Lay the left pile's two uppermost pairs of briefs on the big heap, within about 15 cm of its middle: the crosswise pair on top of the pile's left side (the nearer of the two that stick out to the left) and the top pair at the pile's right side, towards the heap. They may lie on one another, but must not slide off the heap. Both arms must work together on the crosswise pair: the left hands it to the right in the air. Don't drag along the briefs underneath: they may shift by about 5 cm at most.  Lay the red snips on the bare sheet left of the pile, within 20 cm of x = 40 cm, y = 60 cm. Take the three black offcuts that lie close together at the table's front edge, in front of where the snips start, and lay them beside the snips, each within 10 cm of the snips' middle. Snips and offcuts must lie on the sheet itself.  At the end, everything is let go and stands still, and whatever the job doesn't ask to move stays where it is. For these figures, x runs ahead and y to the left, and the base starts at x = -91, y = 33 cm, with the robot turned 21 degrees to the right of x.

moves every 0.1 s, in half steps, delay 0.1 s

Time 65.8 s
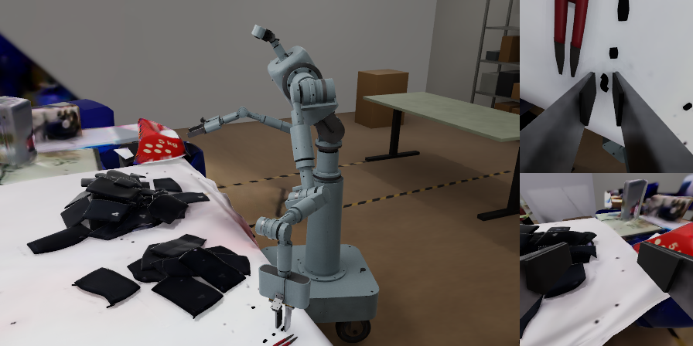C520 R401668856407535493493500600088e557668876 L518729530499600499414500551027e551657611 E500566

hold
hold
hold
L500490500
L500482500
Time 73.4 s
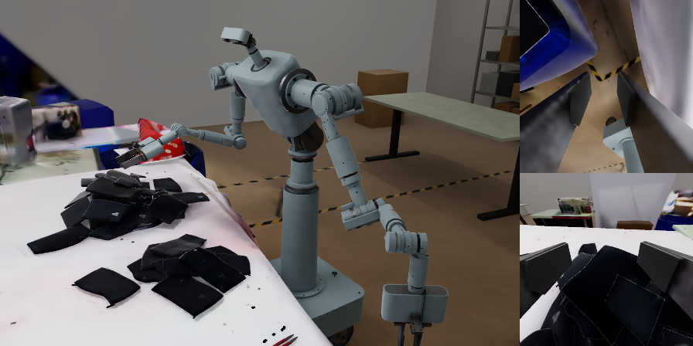C520 R344668727421535450447500585088e472668818 L598717494500600499400500505033e593656580 E500566

L430498487499508494500e489498488
L410498489499508494500e487498487
L397500492499510494500e483498485
L382500497496514495500e482498484
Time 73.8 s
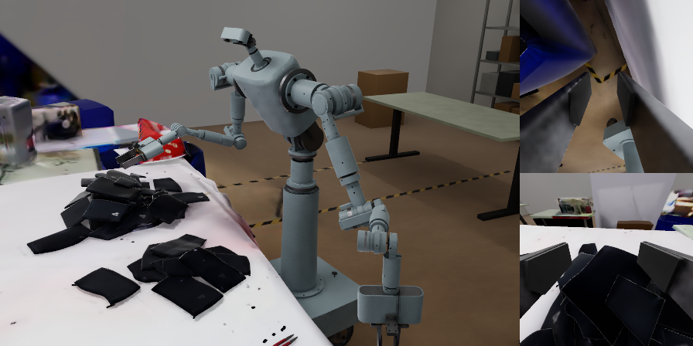C520 R344668727421535450447500585088e472668818 L582717491505600498401505510033e591655577 E500566

L368500508496514495500e479500485
L358504520496516495500e476498482
L348504533495516497500e474498481
L345506549497516498500e471498482
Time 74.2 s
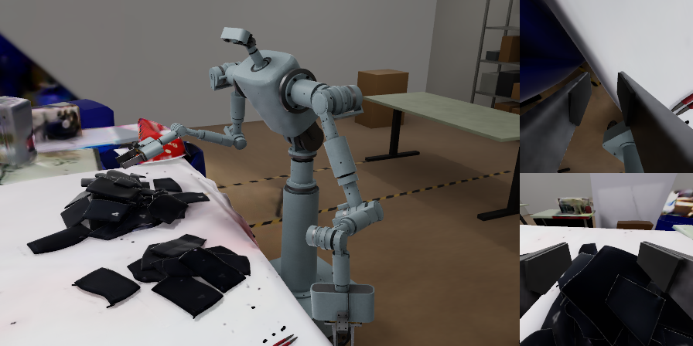C520 R344668727421535450447500585088e472668818 L552717494508599494402509520033e586655574 E500566

L344508566498518499500e467498482
L344508580497520501500e467500482
L351508596498520503500e467500484
L362508612501520503500e466500486
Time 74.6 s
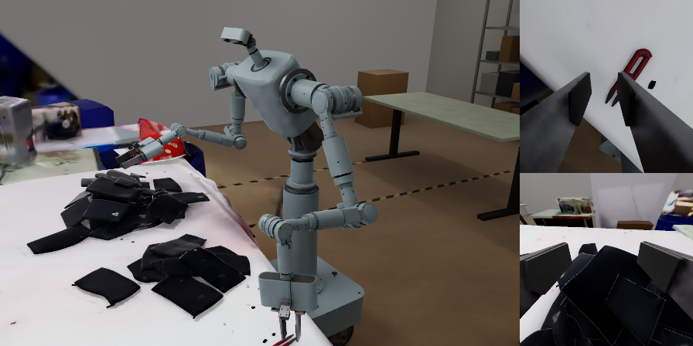C520 R344668727421535450447500585088e472668818 L518719509507599491406510532033e579655570 E500566

L375508625502518504500e465500488
L389508633502518504500e467500489
L407508638502518504500e468500492
L425504640505516503500e469500493
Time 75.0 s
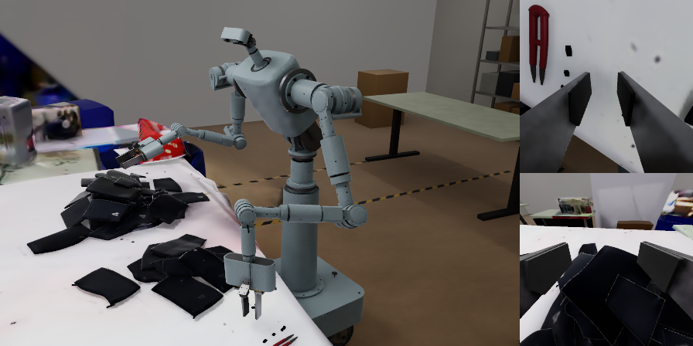C520 R344668727421535450447500585088e472668818 L492721537503600491411507544033e572655567 E500566

L442504638505516503500e469500493
L455502630505514503500e473500495
L470500620506512501500e474500496
L480500608506512501500e478500498
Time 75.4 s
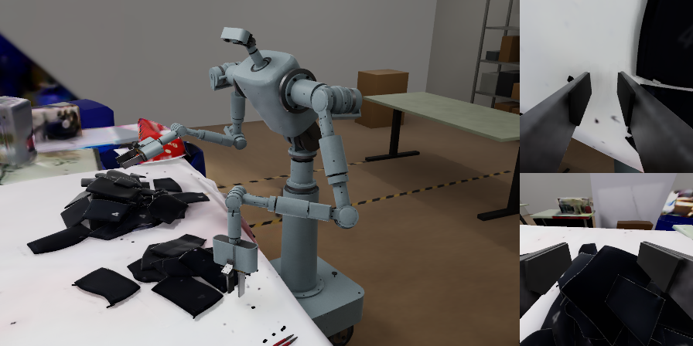C520 R344668727421535450447500585088e472668818 L480722566500600495416503554033e566655566 E500566

L489500590506510501500e482500498
L493498571504508500500e485500498
L496498552503506499500e488500500
L499500528e496500500
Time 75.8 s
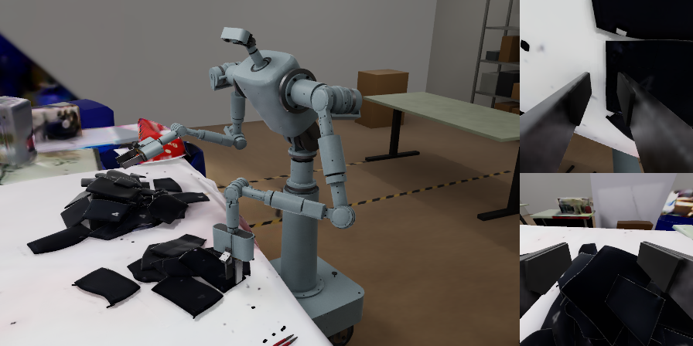C520 R344668727421535450447500585088e472668819 L478722584500600499419500559033e562655566 E500566

L501500510e500500500
hold
hold
hold
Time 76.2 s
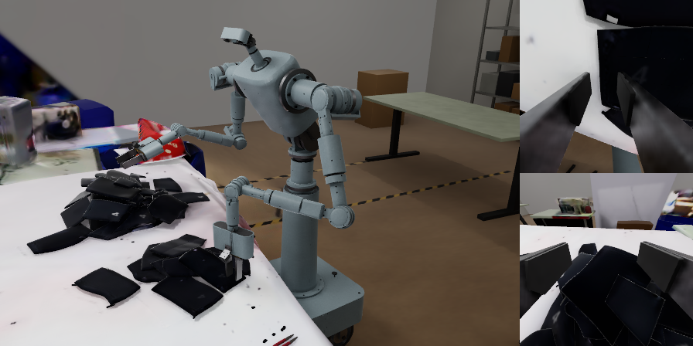C520 R344668727421535450447500585088e472668819 L478722586500600500420500560033e561655566 E500566

hold
L499510497502500501510
L502520497502500501510
L503522495
L503522495
L502516497
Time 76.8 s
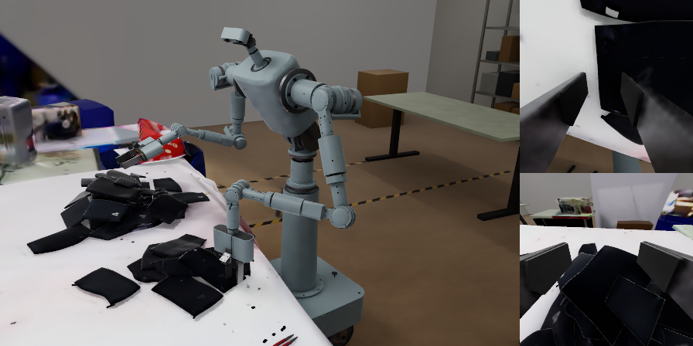C520 R344668727421535450447500585088e472668819 L478725586499600500420499560043e562655566 E500566

L503512499
L503510499
L501510498
L500510500
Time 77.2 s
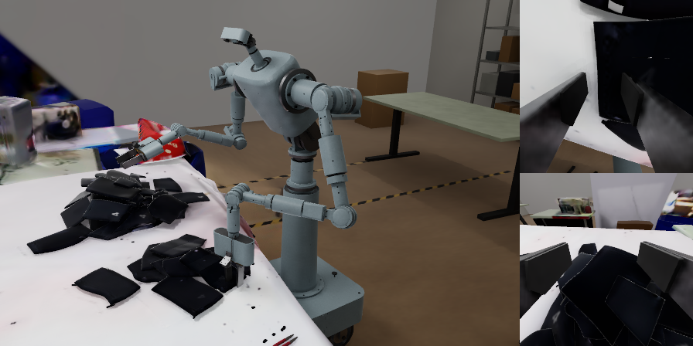C520 R344668727421535450447500585088e472668819 L478728586499600500420499560043e563655566 E500566

L500510500
L500506500500502500460
L502502501498500499460
L503502499498500499474
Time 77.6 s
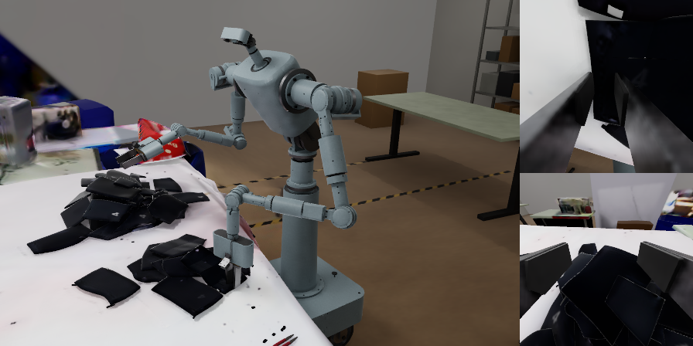C520 R344668727421535450447500585088e472668818 L478729584499600499420500560009e563655567 E500566

L500502500500500500492
L502502501500500500492
L499500502500500500492
L499490502
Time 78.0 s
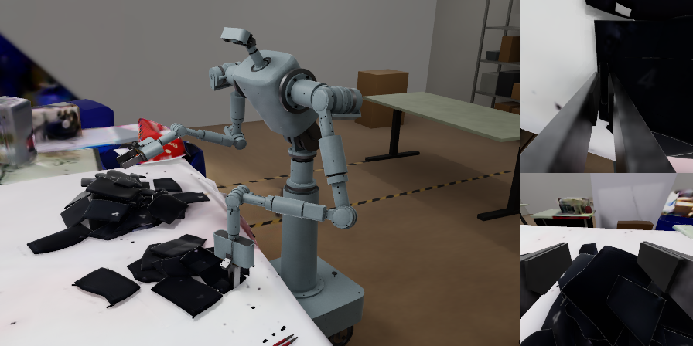C520 R344668727421535450447500585088e472668818 L478729584499600499420500560009e563655567 E500566

L499478502
L499474502
L497474501
L496474502
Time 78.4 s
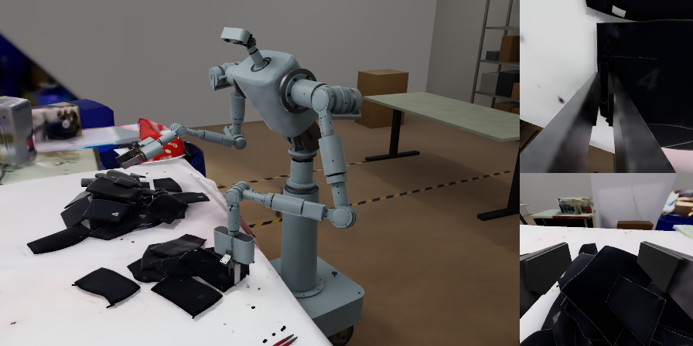C520 R344668727421535450447500585088e472668818 L478725586499600499420500560009e562655566 E500566

L496472502
L497484501
hold
hold
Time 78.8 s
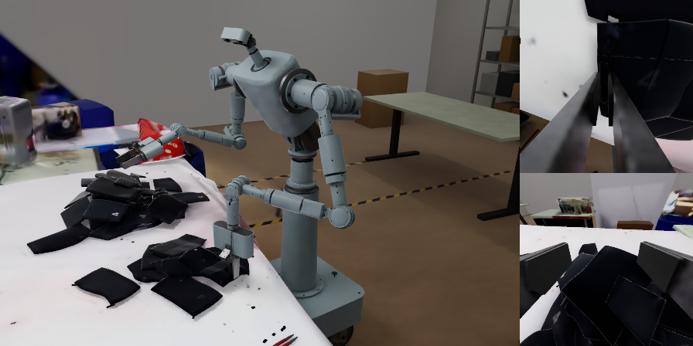C520 R344668727421535450447500585088e472668818 L478721586499600500420500560009e561655566 E500566

hold
L492494502e491502504
L462476507497494501492e462510516
L427450516493488503492e421516533
L399422526491484506492e388516548
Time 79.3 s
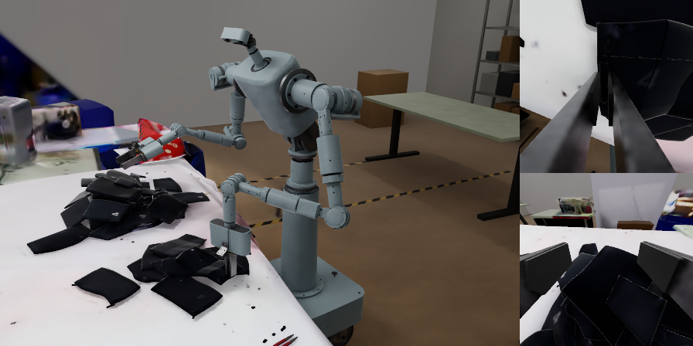C520 R344668726421535450446500584088e472668818 L473717587500600497418501557009e555656568 E500566

L381394536489480507492e359506560
L376368547487478509492e338490571
L380348557486478510492e335472578
L395338562487480509492e339454583
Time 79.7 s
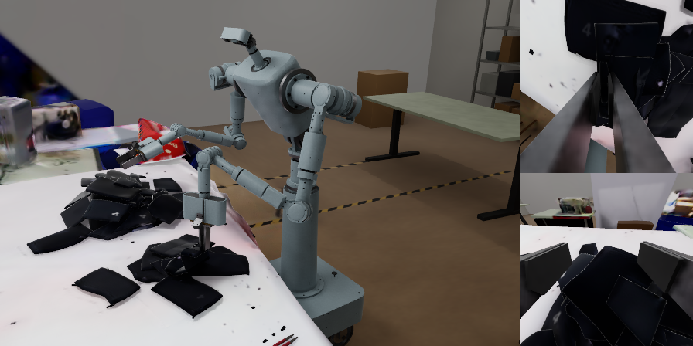C520 R344668726421535450446500584088e472668818 L450693594497599487409503542009e526656581 E500566

L417340564489482510492e357442581
L440356559491484511492e384440572
L460386548493488507492e416448559
L478430531495492504492e451466538
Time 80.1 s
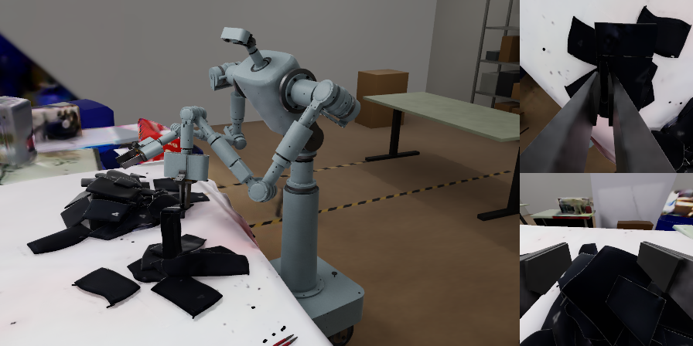C520 R344668727421535450447500585088e472668818 L435662606494597478404500529009e498646597 E500566

L492474514e483486513
L498496503
hold
hold
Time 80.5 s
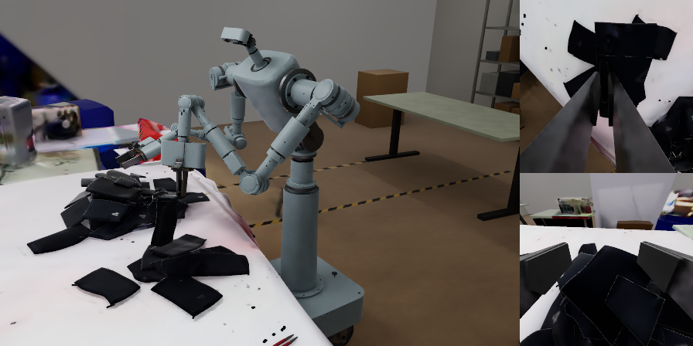C520 R344668727421535450447500585088e472668819 L433656610493597477404499527009e492641601 E500566

hold
hold
hold
R511514479499498497500e506504487
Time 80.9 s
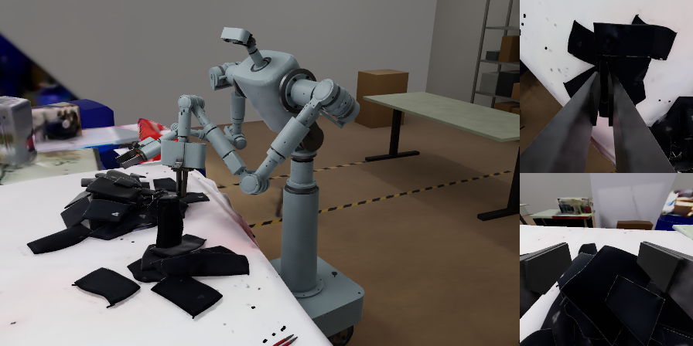C520 R344668727421535450447500585088e473669817 L433656610493597477404499527009e492641601 E500566

R548548419500486493500e519510462
R598580342502472489500e532516433
R650588277500460488500e538518408
R698572232499448490500e545514394
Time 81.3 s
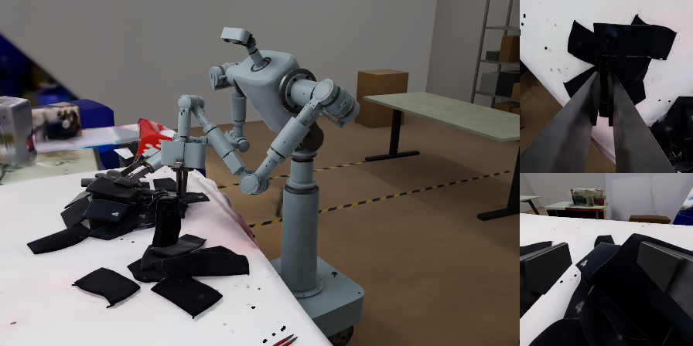C520 R364683697434541437432502573088e477671807 L432656610493597477404499527009e492641601 E500566

R625534340499470494500e527506434
R641508340497468501500e527502434
R719496274497450505500e538498408
R646488356494468501500e524496439
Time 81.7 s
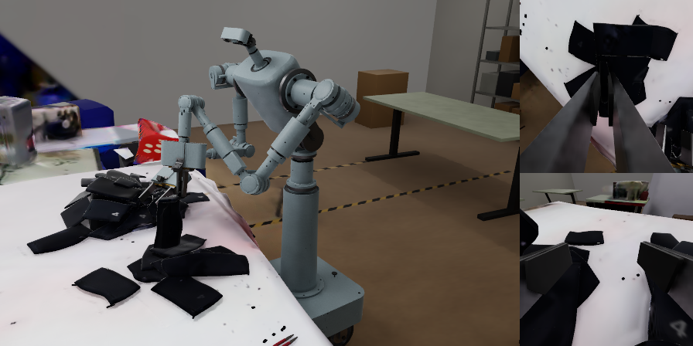C520 R403688652458541419412503547088e484672790 L433656609493597477404499527009e493641601 E500566

R630474385494472506500e519494451
R662466365495466508500e524492439
R624468403494476506500e517492454
R546484465498492503500e506496483
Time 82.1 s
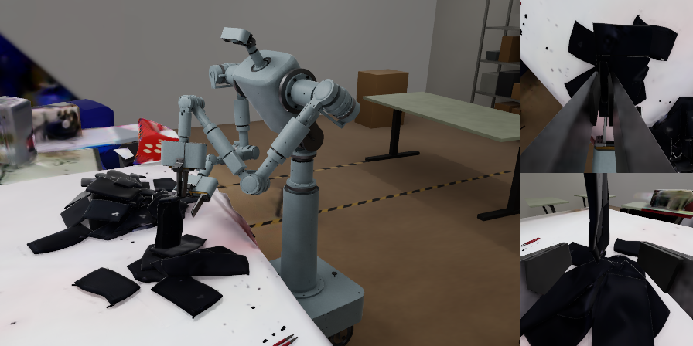C520 R429682630473536411404501530088e489671779 L433656609493597477404500527009e493641601 E500566

R508498495
hold
hold
hold
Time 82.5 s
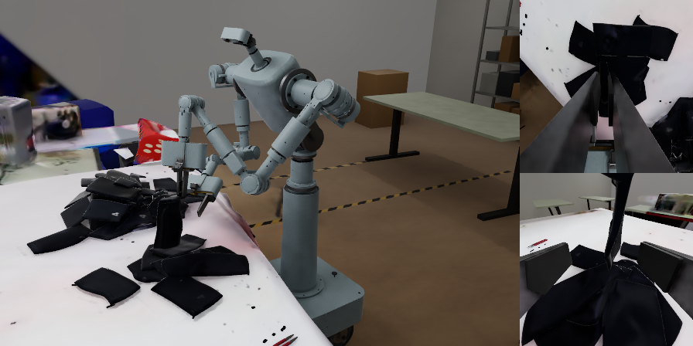C520 R432681627474535410404500527088e489670777 L433656609493597477404500527009e493641601 E500566

hold
hold
hold
hold
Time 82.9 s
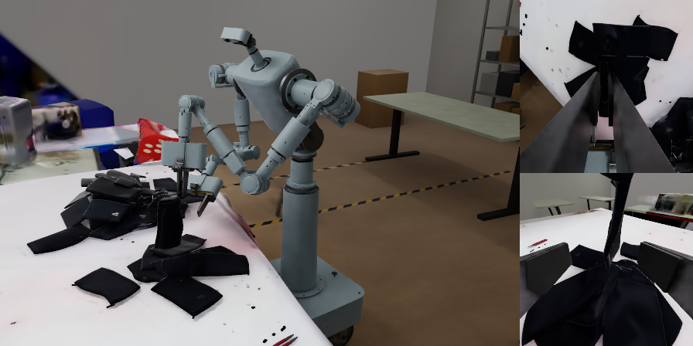C520 R432681627474535410404500527088e489670777 L433656609493597477404500527009e493641601 E500566

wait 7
R496496491
R490492482
R489490479500500500489
R491488480500500500489
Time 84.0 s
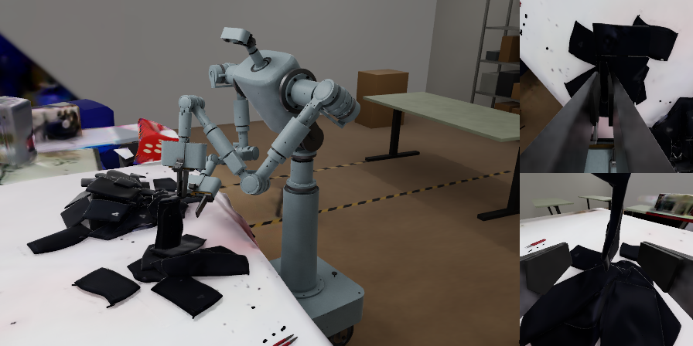C520 R431680626474535410404500527084e488670775 L433656609493597477404500527009e493641601 E500566

R493492489e475506494
R493492489e471508498
R492488486
R489484484500500500462
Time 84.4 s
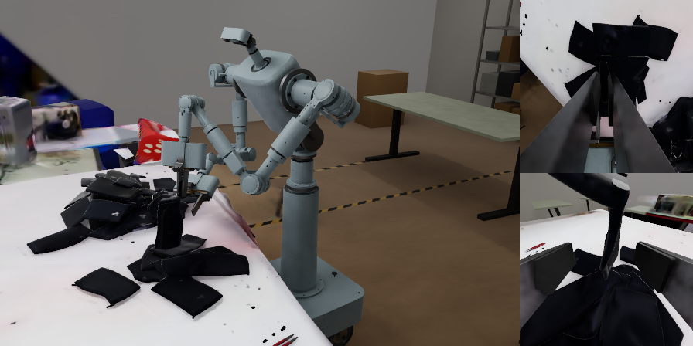C520 R429678622474535410404500528078e484671771 L433656609493597477404500527009e493641601 E500566

R489484484498500499462
R490484482498500499480e473504486
R489486484e469504485
R489484484
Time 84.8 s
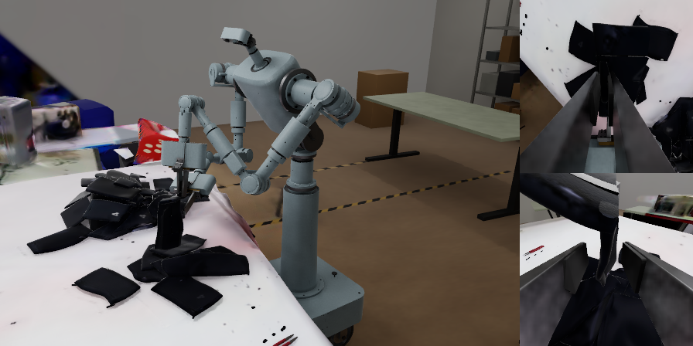C520 R426675619474535410404501528043e481671768 L433656609493597477404500527009e493641601 E500566

R490484482
R492492490500500500460
R498496496500500500460e487502501
R500500500500500500477e488504504
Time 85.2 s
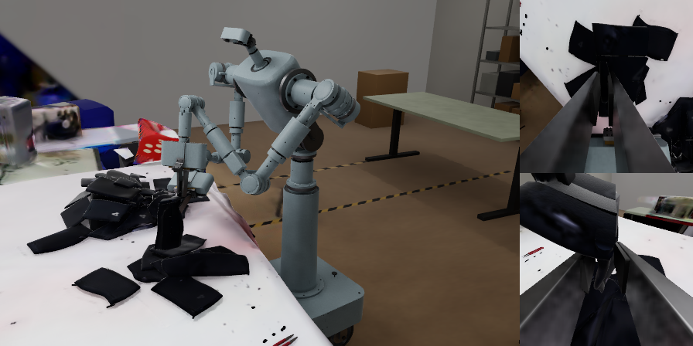C520 R425673616474535410404501528017e478671765 L433656609493597477404500526009e493641601 E500566

R502500501501500503491
R502500501502500501492
R500500500500500500492
hold
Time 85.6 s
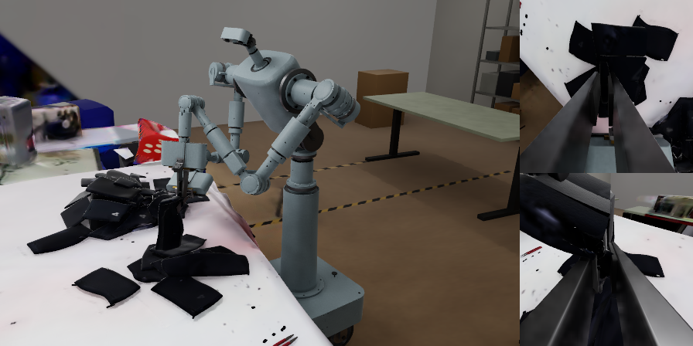C520 R424673617474536410404500528009e477671765 L433656609493597477404500526009e493641601 E500566

hold
hold
hold
hold
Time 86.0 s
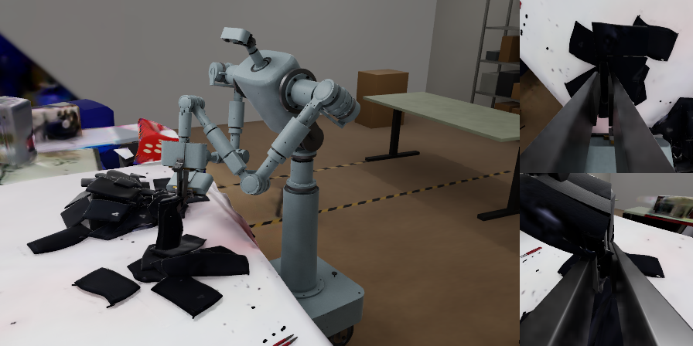C520 R424673616474535410404500528009e477671765 L433656609493597477404500526009e493641601 E500566

L500500500500500500536
L500500500500500500536
L500500500500500500522
hold
